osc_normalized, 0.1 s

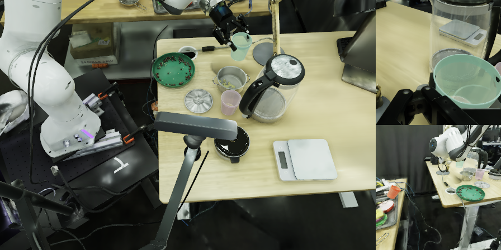R 653 -129 174, 10 -92 -37, -99 -11 1, 73. Camera 108 -578 836, 26 38 -89, 83 -55 1

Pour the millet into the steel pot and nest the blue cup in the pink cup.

[-0.066, -0.068, -0.004, -0.002, 0.004, 0.000, 0.27]
